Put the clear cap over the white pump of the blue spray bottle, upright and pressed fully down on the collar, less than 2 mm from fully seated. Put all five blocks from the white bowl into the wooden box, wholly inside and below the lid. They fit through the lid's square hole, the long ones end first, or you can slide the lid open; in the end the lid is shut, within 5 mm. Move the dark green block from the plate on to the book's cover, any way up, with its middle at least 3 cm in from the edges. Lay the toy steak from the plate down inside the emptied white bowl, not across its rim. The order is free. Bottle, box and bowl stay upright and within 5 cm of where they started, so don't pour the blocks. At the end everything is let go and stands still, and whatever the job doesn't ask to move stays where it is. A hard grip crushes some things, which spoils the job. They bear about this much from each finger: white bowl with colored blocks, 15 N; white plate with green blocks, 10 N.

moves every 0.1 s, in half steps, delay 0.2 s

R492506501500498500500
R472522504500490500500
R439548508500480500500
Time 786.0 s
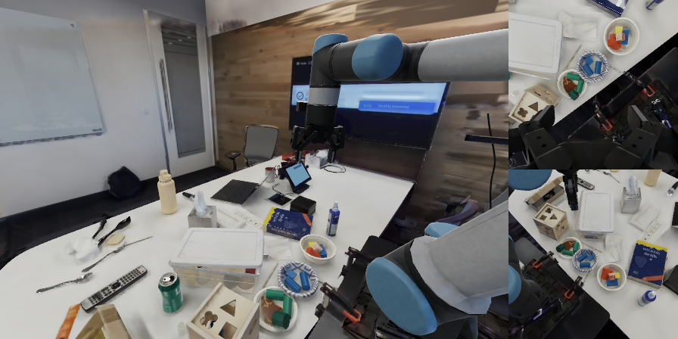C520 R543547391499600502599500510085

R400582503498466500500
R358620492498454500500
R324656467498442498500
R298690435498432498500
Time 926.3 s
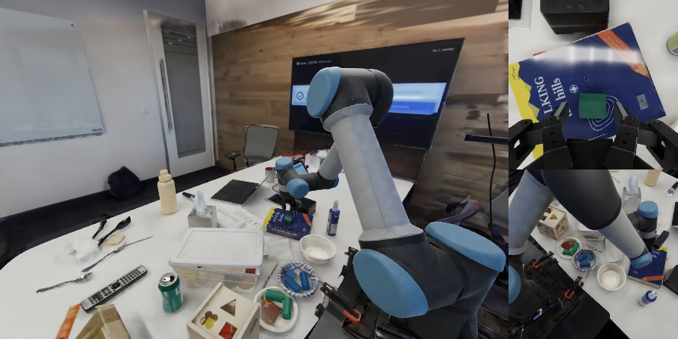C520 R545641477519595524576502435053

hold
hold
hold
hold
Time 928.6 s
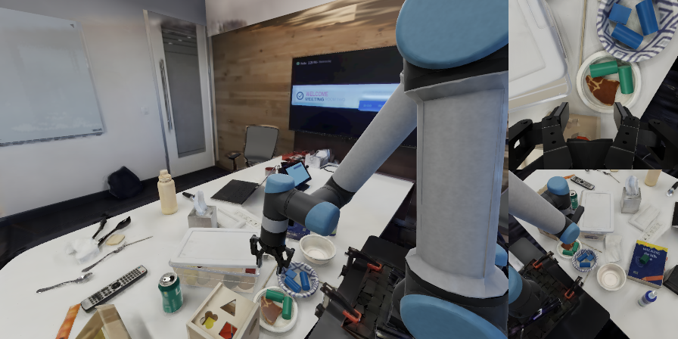C520 R512629374494600500592506461053

R504500476
R501500488
R500500496
hold
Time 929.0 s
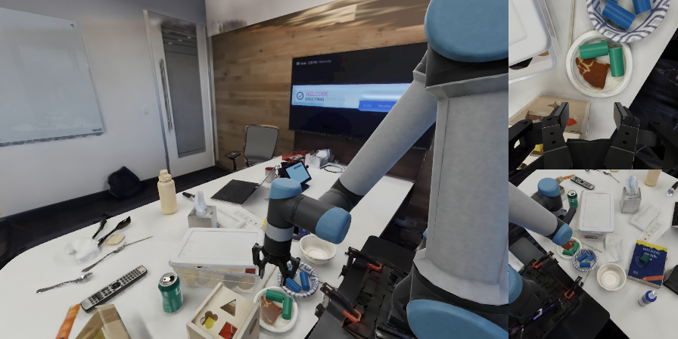C520 R514628364493600497593506463053

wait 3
R498512504
R494542506
R491582507
R494622506
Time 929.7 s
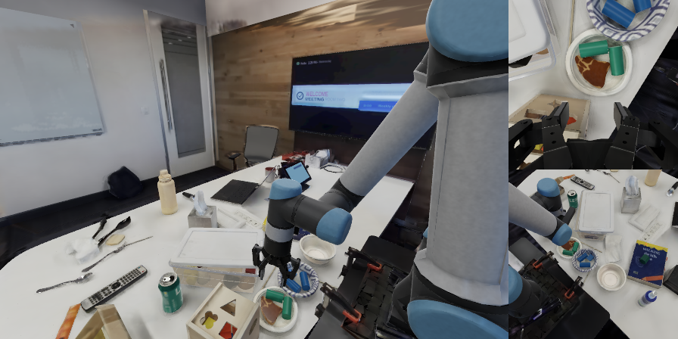C520 R514629363493600497593506463053

R498646502
R504650494
R509626491
R511588491
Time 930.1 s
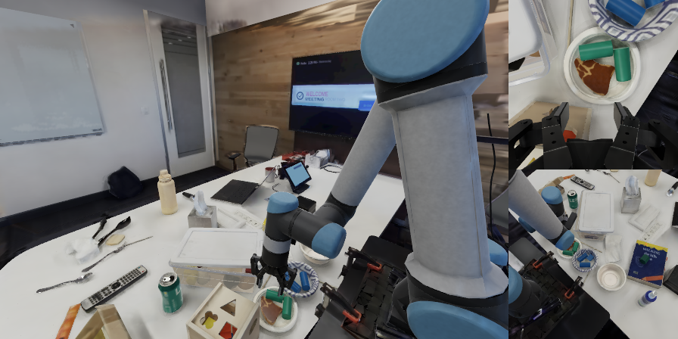C520 R513641364492600497593506463053

R509554493
R506530494
R504516496
R504510498
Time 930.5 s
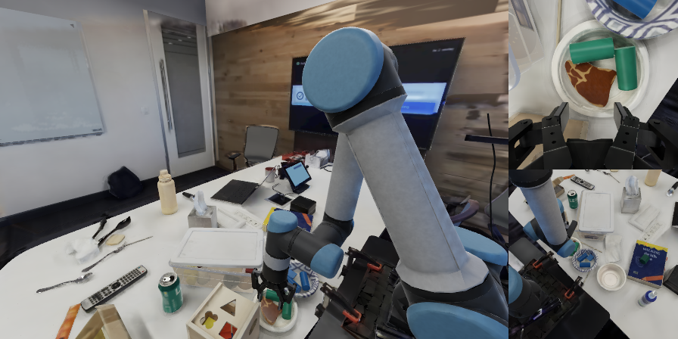C520 R514652364492600497593506463053

R502506498
R502504498
hold
hold
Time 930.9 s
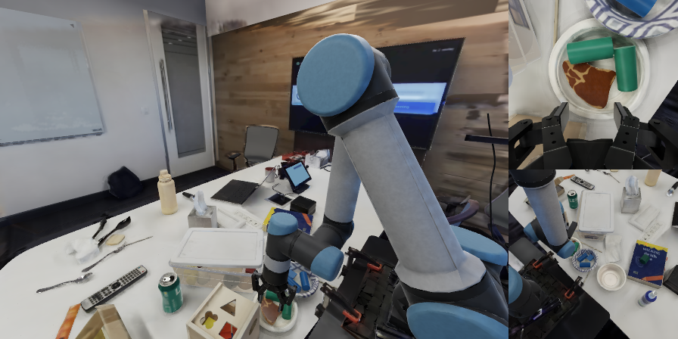C520 R514654363492600497593506463053

hold
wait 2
R498510500500502502511
R498522500500500502511
R498522500500500502511
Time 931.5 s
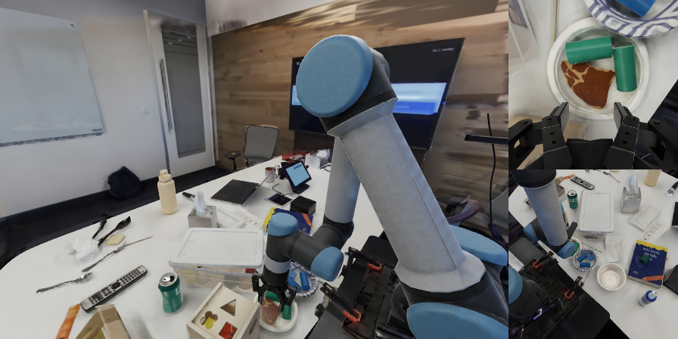C520 R514654363493600497593506463053

R496530500500500500511
R496536500
R494540502
R494546502
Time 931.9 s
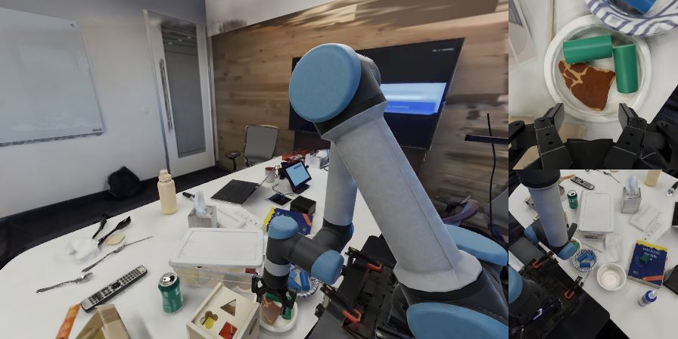C520 R514657363492600497593506463064

R494546502
R494538502
R494530502
R496520502
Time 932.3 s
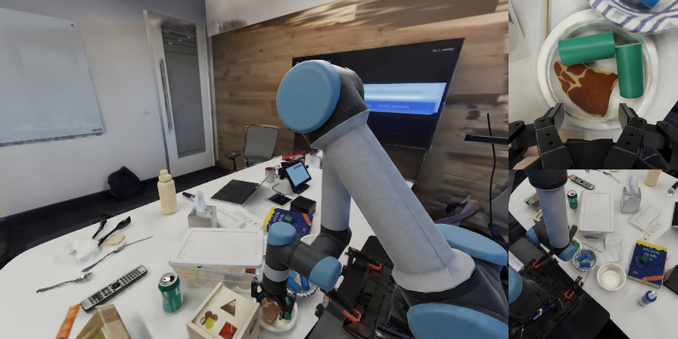C520 R514662363493600497593505463064

R496512502
R496506502
R496504502
R496502502502500502483
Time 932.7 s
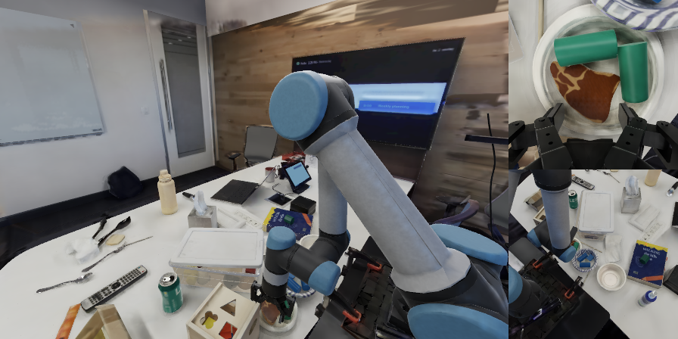C520 R514665362493600497593505463064

R498500502502500502483
R498500502500500502483
hold
hold
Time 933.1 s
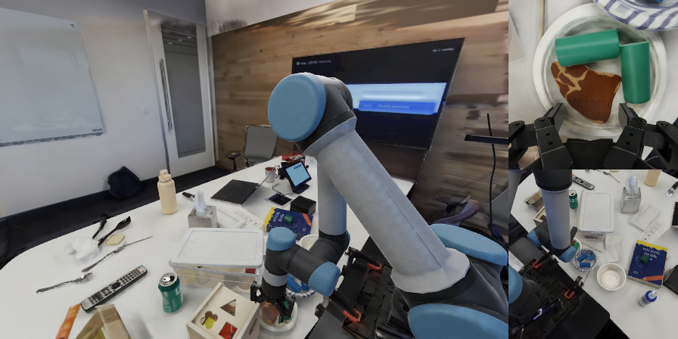C520 R513665363492600497593506463057

hold
hold
hold
hold
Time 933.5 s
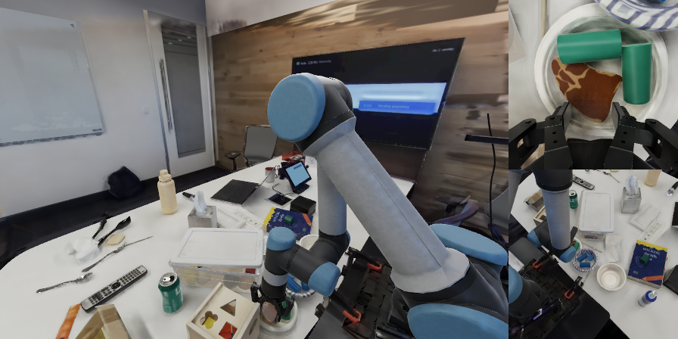C520 R513665363492600497593507463048

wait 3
R500490498500500498460
R498480498500500498460
R496468498500500498460
R496458498
R496452498
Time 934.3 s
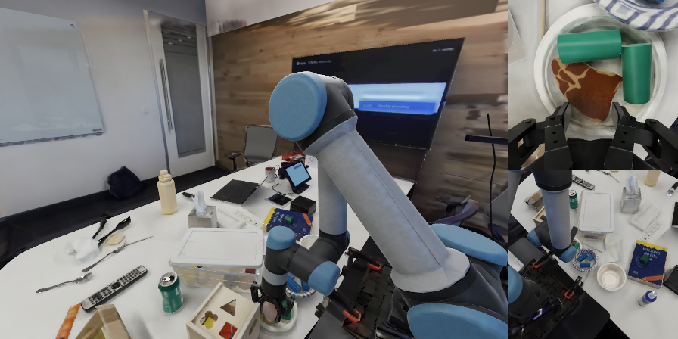C520 R513665363492600496593506463048

R498450498
R498448498
R498448498
R498448500
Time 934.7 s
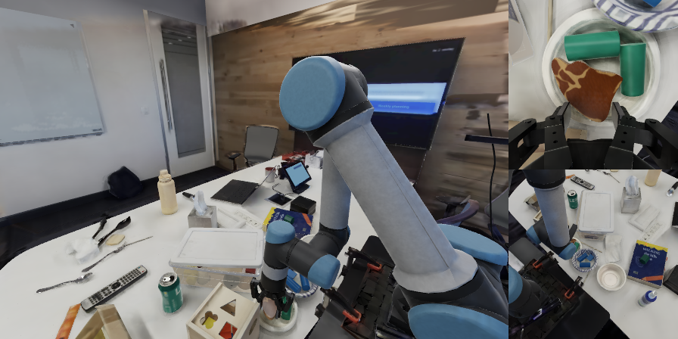C520 R513660363493600496593506463048

R498448500
R500448500
R500448498
R500446498
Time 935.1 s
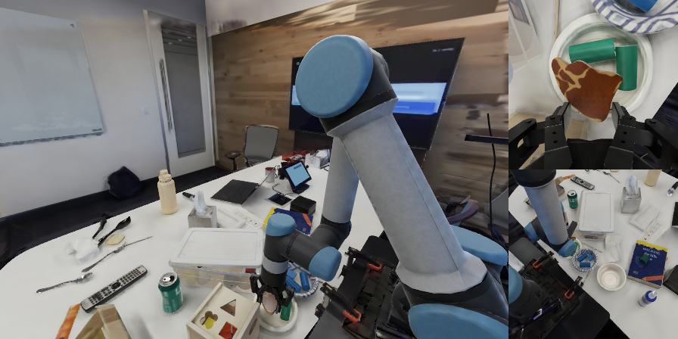C520 R513654363493600496593505463048

R500446500
R498446500
R498448500
R498448500
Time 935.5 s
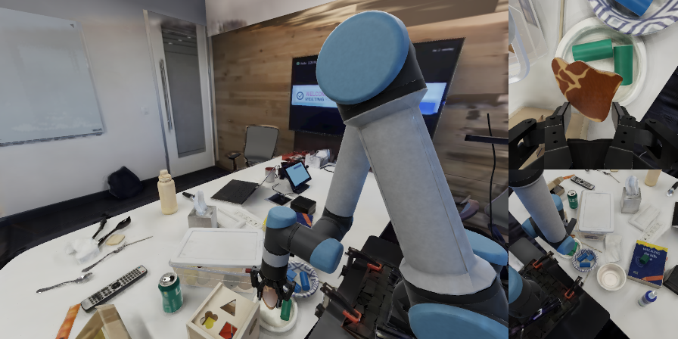C520 R513648362493600496593505463047

R500448500
R500448500
R498448500
R498448500
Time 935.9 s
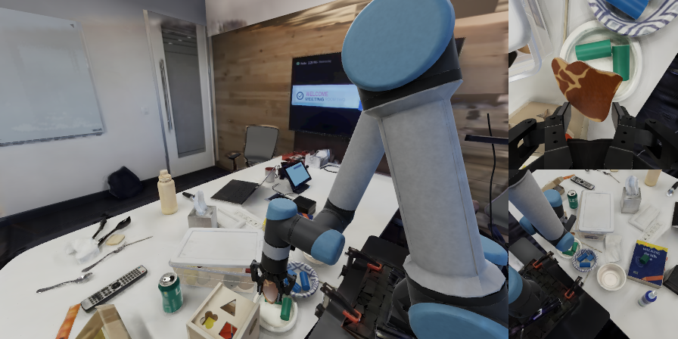C520 R513642363493600496593505463047

R498446500
R498446500
R496458502
R496470502
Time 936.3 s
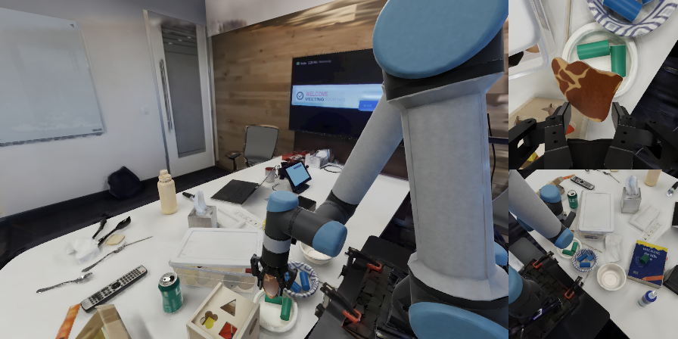C520 R513636362493600496593505463047

R496482502
R496488502
R496492502
R496494502
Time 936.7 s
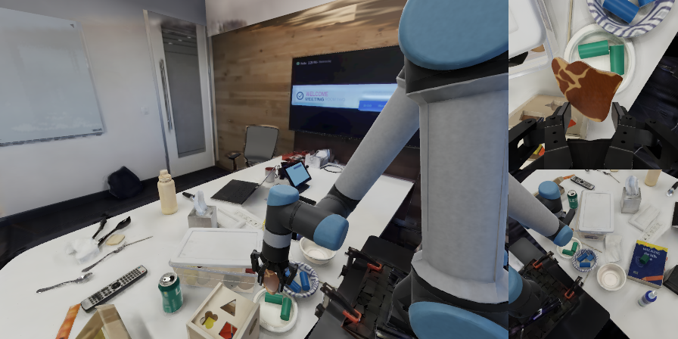C520 R513632362493600496593505463047

R496496502
R498498500
hold
hold
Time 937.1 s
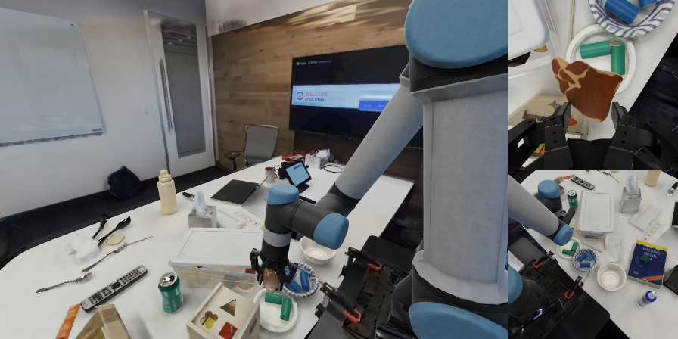C520 R513631362493600497593506463047

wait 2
R505504512
R516510549502504498490
R537520601504506494490
R569532657505510488490
R605542708503512482490
R647550741502516478490
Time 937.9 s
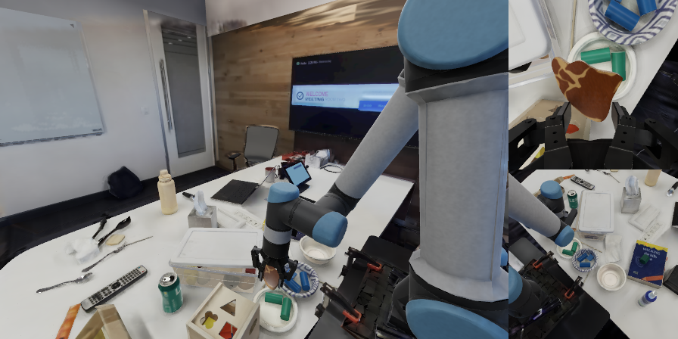C520 R514632368493600498592505462047

R626540694501512482490
R656544694497514482490
R683546686495514482490
R652538643495510486490
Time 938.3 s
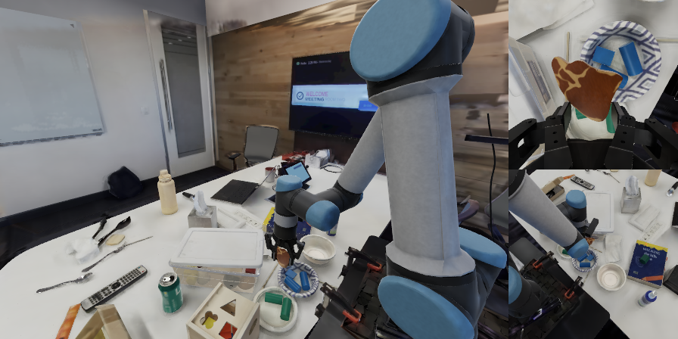C520 R528637393500600500591499457047

R673540637493510485490
R678540619491510485490
R675538605489510487490
R649532581491508489490
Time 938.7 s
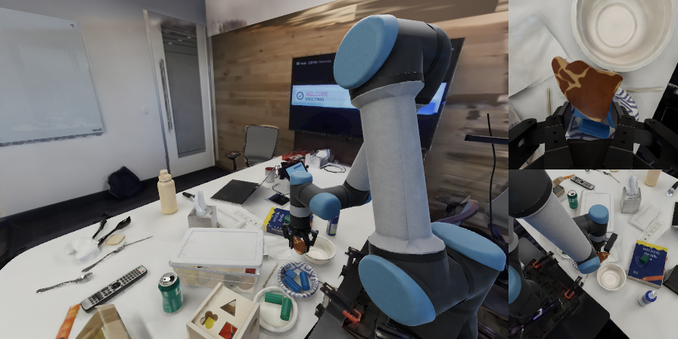C520 R547642412507600498588493453047

R605522552492506493490
R564514529494504496490
R535508513
R518506505
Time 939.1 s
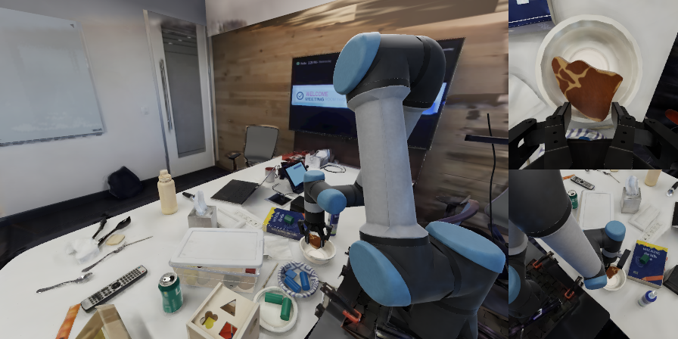C520 R564645423511599494586487451047

R510504501
R506504500
R504504498
hold
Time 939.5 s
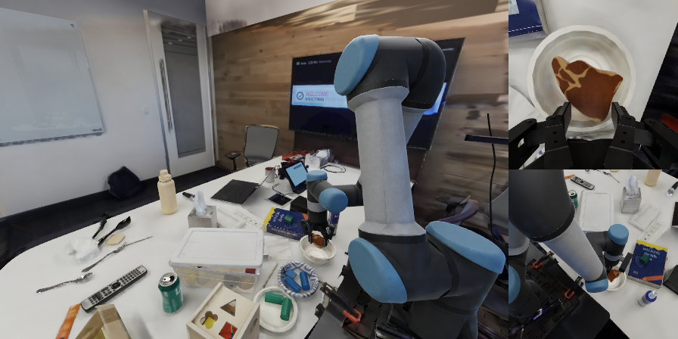C520 R567646424512599493586486450047

hold
hold
hold
hold
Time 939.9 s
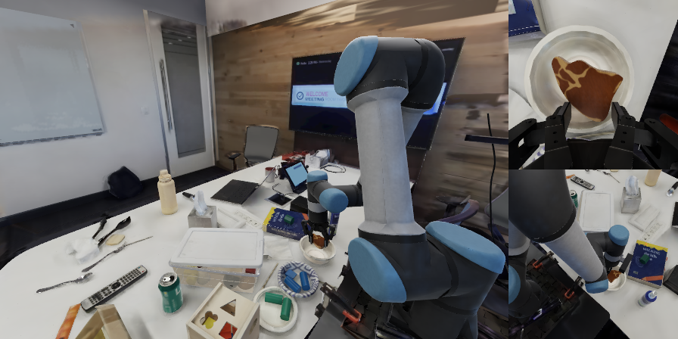C520 R568646424512599493586486450047

R500510500
R500522500
R500534500
R500542500
R500546500
R500548502
R500550502
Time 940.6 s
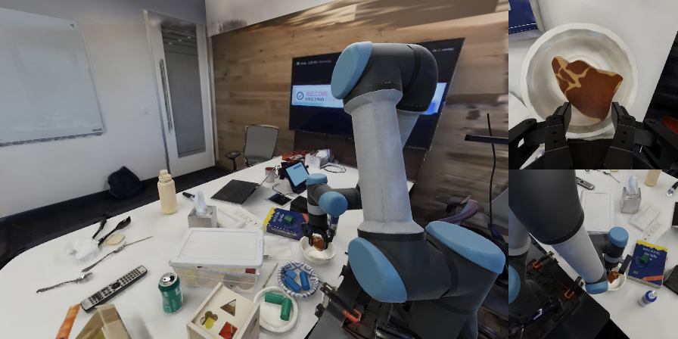C520 R568650424512599493586486450047

R500550502
R500550502
R500548502
R500542502
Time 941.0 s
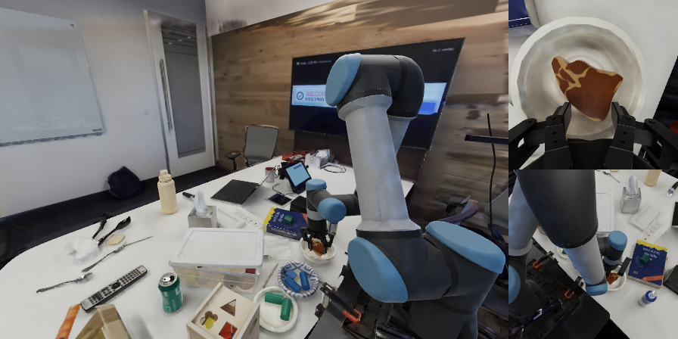C520 R568656424512599492586486450047

R500534502
R500524502
R500514502
R500508502
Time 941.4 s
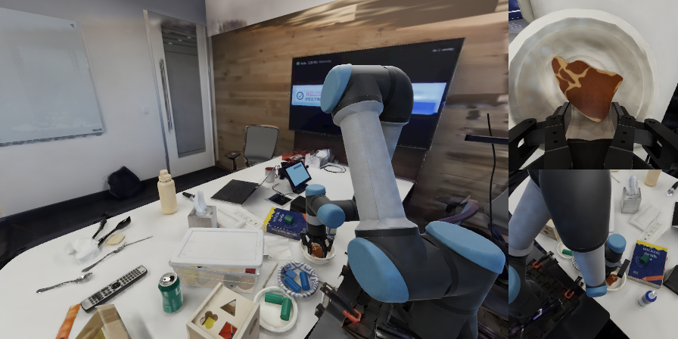C520 R568661424512599492586486450047

R500504502
R500502504502500500514
R500500504502500500507
R500500502502500500507
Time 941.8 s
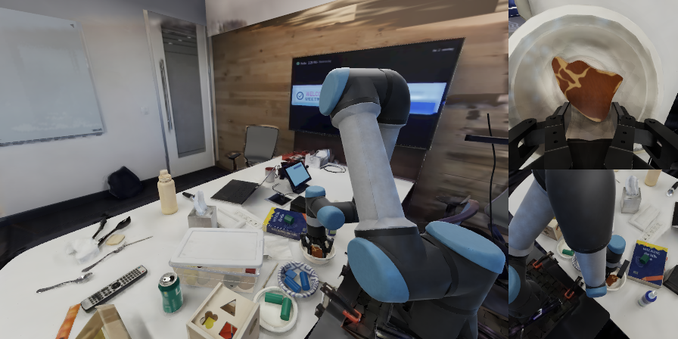C520 R568662424512599492586486450047

R500498502500500500507
R500486500
R500476498
R500464500
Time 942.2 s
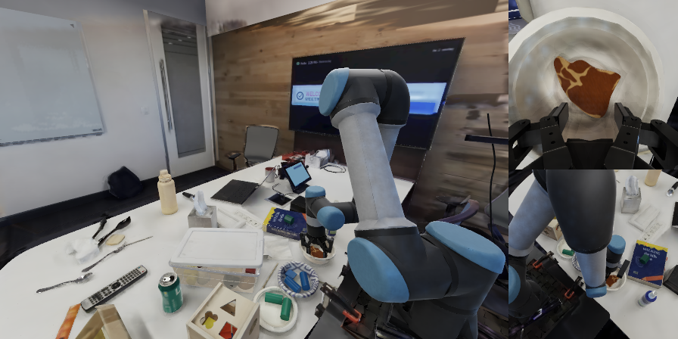C520 R568662424512599493586486450054

R500456500
R500450498
R500448498
R500448498
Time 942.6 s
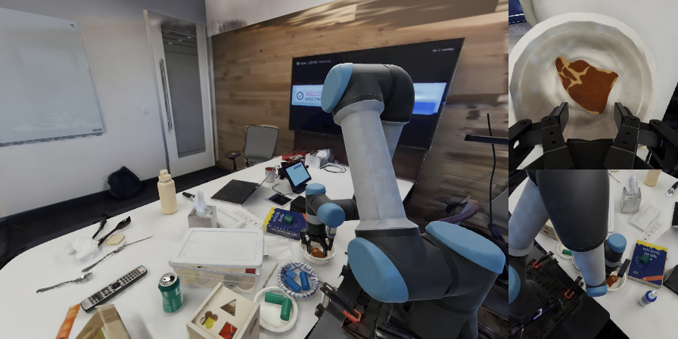C520 R568659425512599493586486450054

R500448498
R500458496
R500458496
R500456496
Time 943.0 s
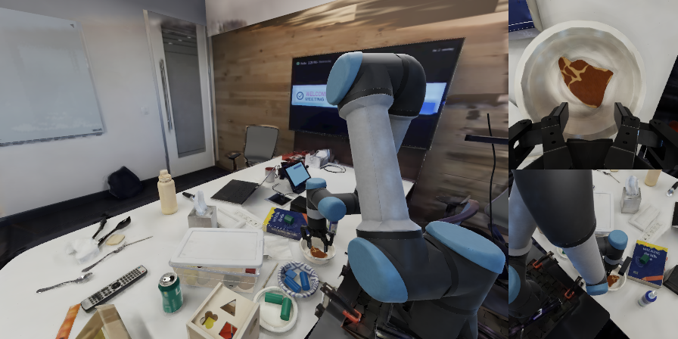C520 R568653425512599493586486450054

R500454496
R500450496
R500448496
R500448496
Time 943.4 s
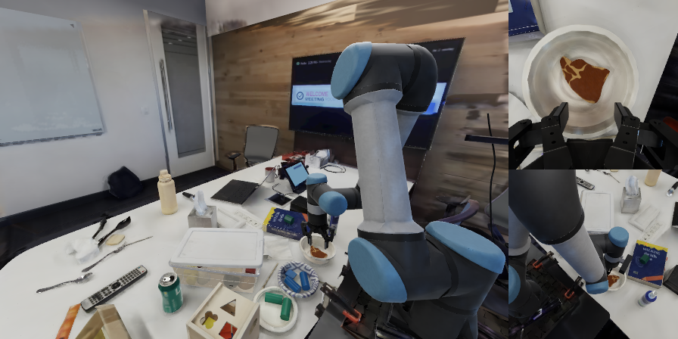C520 R568648425512599493586486450054

R500448496
R500448496
R500458498
R500470498
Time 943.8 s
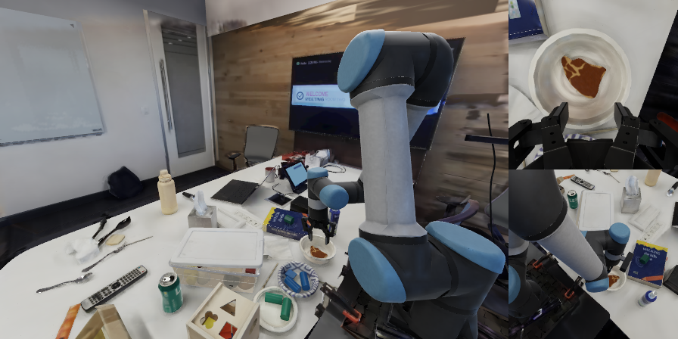C520 R568642425512599493586486450054

R500480500
R500488500
R500492500
R500494500
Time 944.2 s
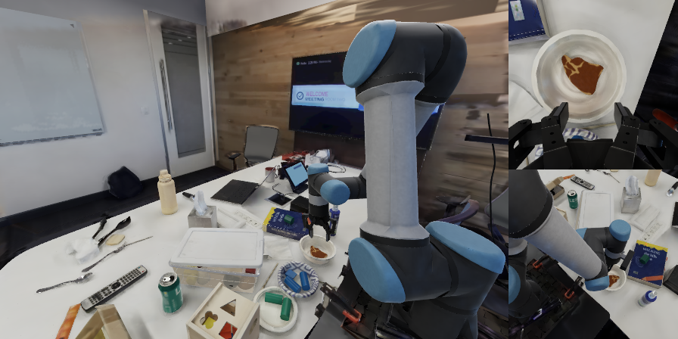C520 R568639424512599493586486450054

R500496500
hold
hold
hold
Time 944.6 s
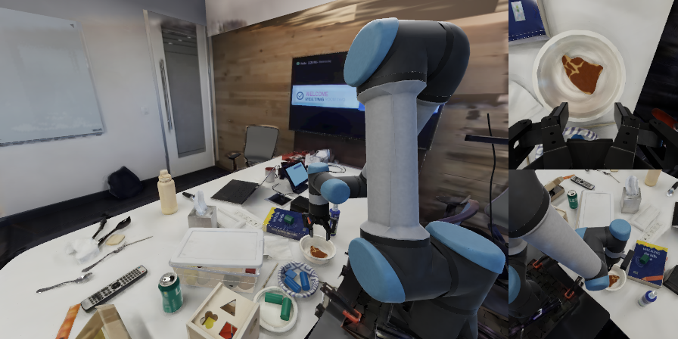C520 R568638424512599493586486450054

hold
hold
hold
hold
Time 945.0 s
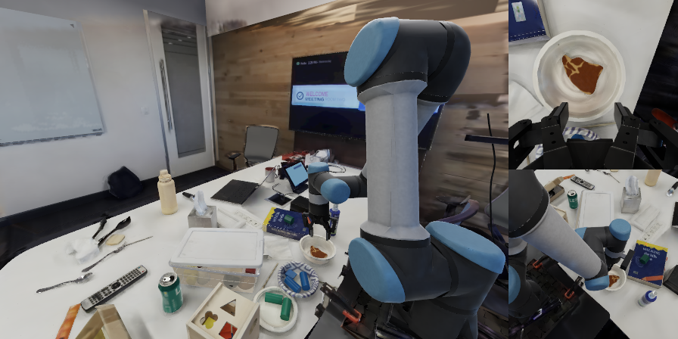C520 R568638424512599493586486450054

hold
hold
hold
hold
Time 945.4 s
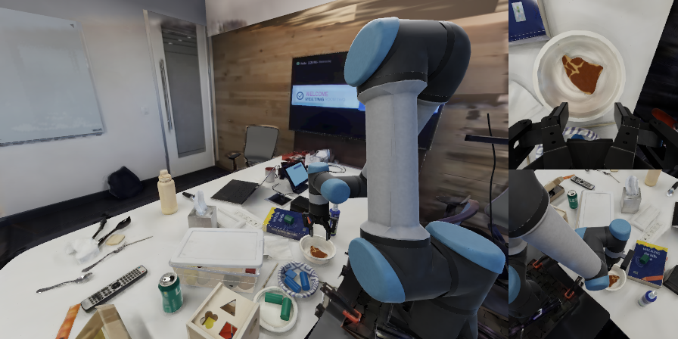C520 R568638424512599493586486450054

hold
hold
hold
hold
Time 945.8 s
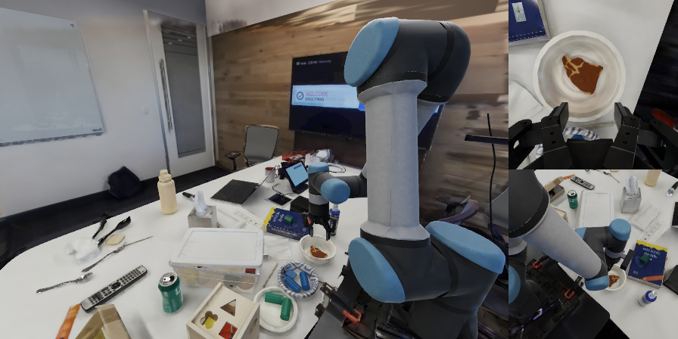C520 R568638424512599493586486450054

done
